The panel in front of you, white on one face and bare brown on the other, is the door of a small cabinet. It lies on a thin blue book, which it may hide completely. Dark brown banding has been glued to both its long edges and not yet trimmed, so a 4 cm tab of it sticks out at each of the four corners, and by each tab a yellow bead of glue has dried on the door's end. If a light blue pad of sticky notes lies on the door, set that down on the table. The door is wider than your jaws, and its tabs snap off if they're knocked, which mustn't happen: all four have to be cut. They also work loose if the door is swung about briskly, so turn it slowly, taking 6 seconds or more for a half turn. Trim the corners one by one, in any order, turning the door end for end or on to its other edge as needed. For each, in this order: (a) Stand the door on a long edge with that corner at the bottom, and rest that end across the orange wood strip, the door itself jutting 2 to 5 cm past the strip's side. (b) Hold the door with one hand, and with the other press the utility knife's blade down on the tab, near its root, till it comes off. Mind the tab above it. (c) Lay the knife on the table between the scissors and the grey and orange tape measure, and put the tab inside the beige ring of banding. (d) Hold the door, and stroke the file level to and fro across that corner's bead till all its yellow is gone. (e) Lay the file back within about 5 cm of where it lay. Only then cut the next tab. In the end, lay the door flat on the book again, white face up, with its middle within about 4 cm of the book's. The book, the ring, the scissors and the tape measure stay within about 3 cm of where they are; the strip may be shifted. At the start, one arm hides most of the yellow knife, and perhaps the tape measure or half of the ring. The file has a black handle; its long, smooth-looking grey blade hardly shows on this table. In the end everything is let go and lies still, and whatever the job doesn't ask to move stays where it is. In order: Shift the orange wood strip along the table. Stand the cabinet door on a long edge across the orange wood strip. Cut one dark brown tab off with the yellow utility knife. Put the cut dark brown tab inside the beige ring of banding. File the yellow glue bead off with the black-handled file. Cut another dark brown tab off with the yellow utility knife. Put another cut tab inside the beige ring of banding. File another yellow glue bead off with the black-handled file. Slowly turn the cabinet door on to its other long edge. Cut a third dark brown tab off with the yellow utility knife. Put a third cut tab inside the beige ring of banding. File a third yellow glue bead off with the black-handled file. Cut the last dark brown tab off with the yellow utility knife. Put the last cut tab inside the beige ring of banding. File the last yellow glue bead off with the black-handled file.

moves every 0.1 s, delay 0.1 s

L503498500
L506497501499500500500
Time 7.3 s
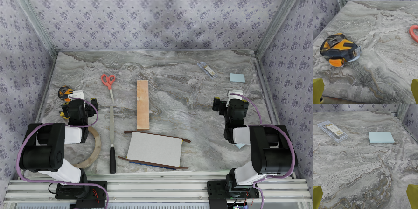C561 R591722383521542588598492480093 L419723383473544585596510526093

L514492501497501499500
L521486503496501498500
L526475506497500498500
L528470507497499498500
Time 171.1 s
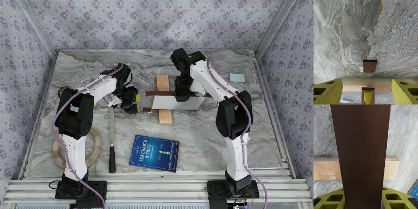C561 R531712382488599501503501400022 L487730381547589498502501600050

R500504499 L507508501
R500504499 L511513500
R500504500 L513518499499501501500
R500504500 L511519499
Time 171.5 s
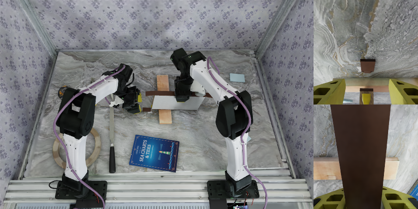C561 R531712382488599501503501400022 L489732382547588499503500600045

R500504499 L509515500
R500504500 L507511502
R500504499 L506508503
R500504499 L505509502501500501500
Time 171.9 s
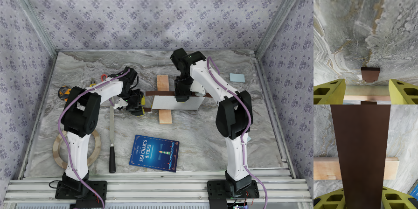C561 R531712382488599501503501400022 L493736381547588497504501600045

R500504499 L505510502
R500504499 L503508502
R500505499 L503507502
R500504500 L503506503
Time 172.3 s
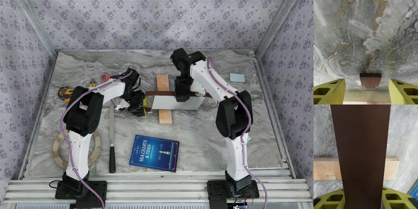C561 R531712382488599501503501400022 L494738381547588497505501600045

R500504499 L502505502
R500504499 L501504502
R500504499 L500503502
R500505499 L499503501
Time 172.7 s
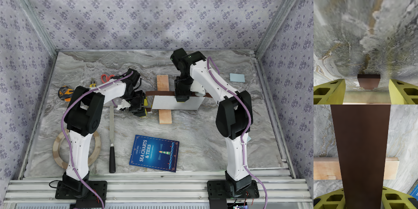C561 R531712382488599501503501400022 L495739381547588497505500600045

R500504500 L499503501
R500504499 L499503501
R500504499 L499503501
R500505500 L499503501
R500505499 L499503501
R500505499 L498503501
R500504499 L499503501
R500504500 L499502500
R500504500 L499502500
R500504500 L499502500500500501460
R499504499 L499502500500500501460
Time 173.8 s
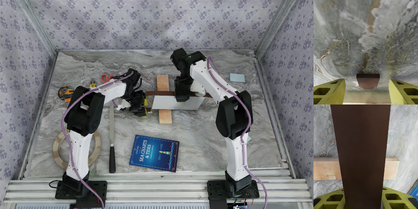C561 R531712382488599501503501400022 L496739382547588498504500600034

R500504499 L498502498499500501476
R500504499 L497502498499500501481
R500504500 L497502498499500501481
R500504500 L497502498499500501481
R500504499 L495499497
R500504499 L493496497
R500504500 L488488497
R500504500 L483480497
R499504499 L479472496
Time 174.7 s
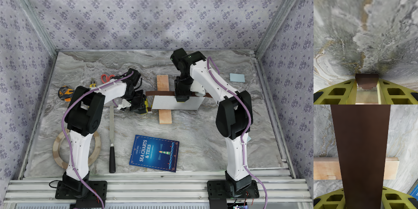C561 R531712382488599501503501400022 L496739382547588498505499600020

R500504499 L475464495
R500504500 L476461497
R500504500 L482459501503501498490
R500504500 L491461504505502497490
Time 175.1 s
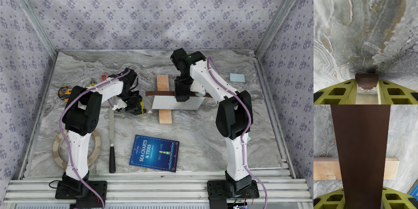C561 R531712382488599501503501400022 L490738380543590494503506600020

R500504499 L496463506506502496490
R500504500 L498465507507502496490
R500504500 L498466508507501495490
R500504500 L498466509507501495490
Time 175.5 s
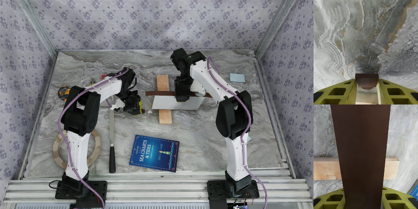C561 R531712382488599501503501400022 L489737379542590492504507600020

R500504500 L499466509508501495490
R500504499 L500469508507501495490
R500505499 L502477506505501496490
R500504500 L503488502502501497490
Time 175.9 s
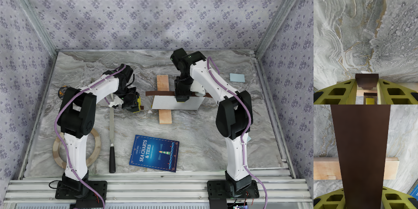C561 R531712382488599501503501400022 L488731381544590497504501600020

R500504499 L502498499
R500504499 L501501497
R500504500 L501501498
R500504500 L501502498
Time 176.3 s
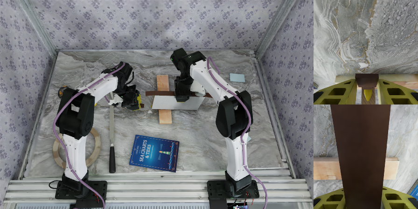C561 R531712382488599501503501400022 L488728381546589498505500600020

R500504499 L501502499
R500504499 L500502499
R500504500 L500502499
R500504499 L500502499
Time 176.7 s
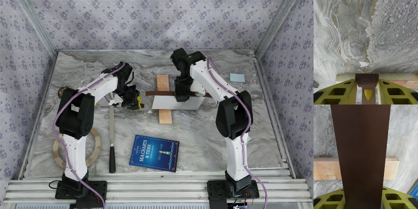C561 R531712382488599501503501400022 L488728381546589497505500600020

R500504499 L500502499
R500504500 L500502499
R500504499 L494501495
R500504499 L488499492500501502490
R500504500 L477494484501502503490
R500505500 L469487480502504504490
R500504500 L468486479502504505490
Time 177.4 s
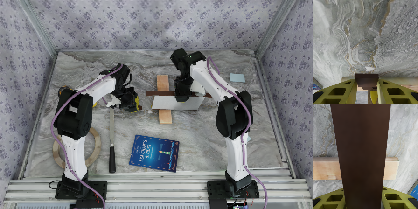C561 R531712382488599501503501400022 L484728378546589496506501600020

R500504499 L466487479502505506490
R500504500 L464491475502506508490
R500504499 L459493472501507509490
R500504499 L467495478501506509490
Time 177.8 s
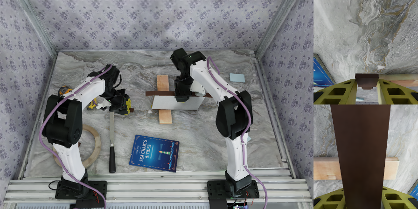C561 R531712382488599501503501400022 L475723372544590497509499600020

R500504500 L467495479501506509490
R500504500 L465496476501506509490
R500504499 L458494471500506510490
R500504499 L465495477500505509490
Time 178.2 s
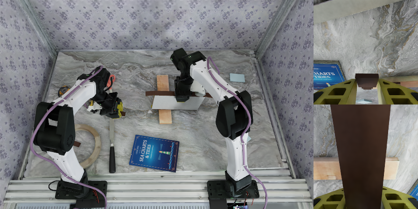C561 R531712382488599501503501400022 L466720366541591496513498599020

R500504500 L466497477500506509490
R500504500 L464501473500507510490
R500504499 L458502468499507510490
R500504499 L466501476499506509490
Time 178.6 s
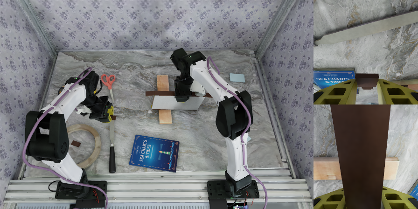C561 R531712382488599501503501400022 L456718360537593497516497599020

R500505499 L466502477500507509490
R500504499 L464505474499508510490
R500504499 L457507468499507511490
R500504499 L466505474499506510490
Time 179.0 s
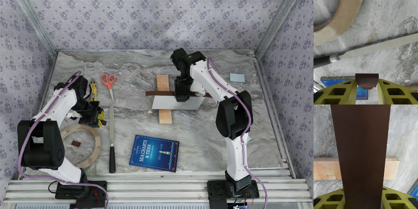C561 R531712382488599501503501400022 L447718354533594497519496598020

R500505499 L466505474499507509490
R500504499 L464506473499508509490
R500505499 L458507469498508510490
R500505500 L467505474498508509490
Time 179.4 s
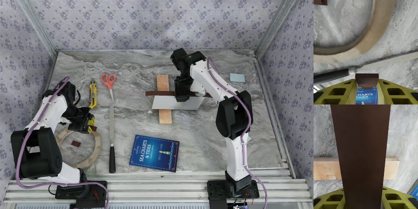C561 R531712382488599501503501400022 L436719347528596498522495597020

R500504499 L468505474498509510490
R500504499 L465506471498509510490
R500504499 L459507467497509510490
R500504500 L469505474497508509490
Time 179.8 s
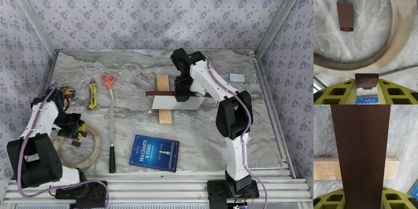C561 R531712382488599501503501400022 L427720341523597499526494596020

R500505500 L471510476496509508490
R500504500 L472515475496509508490
R500504500 L475514478497507507490
R500504499 L481519486498506507490
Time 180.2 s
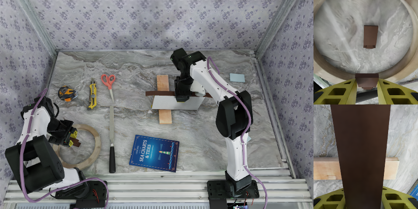C561 R531712382488599501503501400022 L419722334520598497529497596020

R500504499 L486521496500506507490
R500505499 L488523498500505507490
R500504500 L488522500500503506490
R500504499 L488521501499502506490
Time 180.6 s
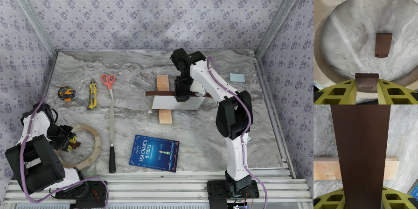C561 R531712382488599501503501400022 L417728331519598497533497594020

R500504499 L489520501498502505490
R500504500 L490518500498502505490
R500504499 L491517499498501505490
R500504499 L491514498498501505490
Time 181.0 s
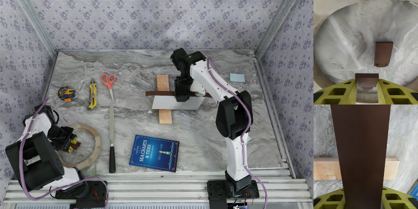C561 R531712382488599501503501400022 L417731332518598498534496594020

R500504500 L491514498497501505490
R500504500 L491515498497501505490
R499504499 L492514497497501504490
R500505499 L492512496496501504490
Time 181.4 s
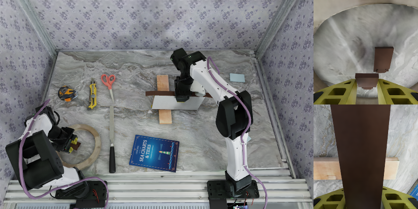C561 R531712382488599501503501400022 L417734332518598498534495594020

R500504500 L492509497497501504490
R500504500 L492508497497501504490
R500504499 L492508496497501504490
R500504499 L493508496496501504490
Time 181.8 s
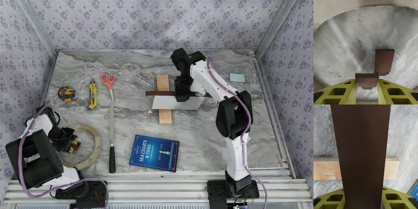C561 R531712382488599501503501400022 L416734332517599498534496594020

R500504500 L494506496497501504490
R500504500 L496504498498501503490
R500504500 L498502499
R500504499
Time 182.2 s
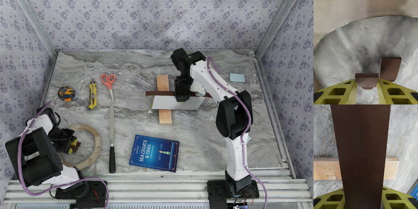C561 R531712382488599501503501400022 L415736332514599496534499594020

R500504500
R500504500
R500504499
R500504500
R500504499 L501500500500500499525
R500504499 L501500500500500499525
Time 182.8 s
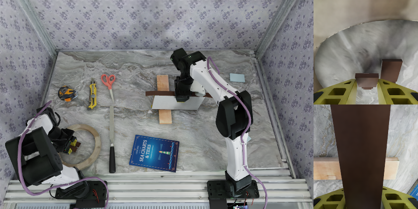C561 R531712382488599501503501400022 L414736332513599496534500594021

R500504500 L501499500500500499521
R500505499
R500504499
R500504500
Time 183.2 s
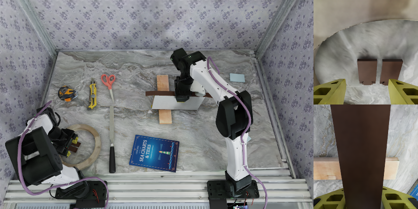C561 R531712382488599501503501400022 L414736331514599495535500594044

R500504499 L501493500
R500504500 L501487500
R500504500 L501471500
R500504500 L501455502
R500504500 L504448502504503503500
R500504499 L509450498505505504500
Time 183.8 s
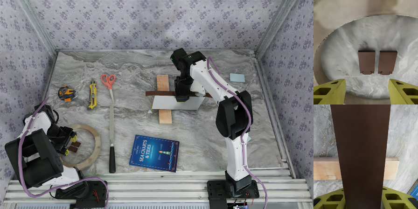C561 R531712382488599501503501400022 L414728333513599497535498594044

R500504499 L519465491506509506500
R500504500 L523477490508513508500
R500504500 L525486491511515511500
R500504500 L524493490512514512500
